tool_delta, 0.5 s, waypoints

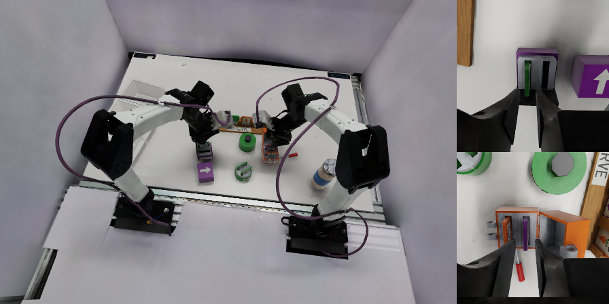R 184 800 469, -52 85 -3, -4 0 100, 23. L -76 797 477, 37 93 7, 17 1 -99, 21. Camera 891, 2 88 47, 100 -2 0

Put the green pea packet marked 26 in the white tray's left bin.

R483499524499500500499 L488499528500500501501
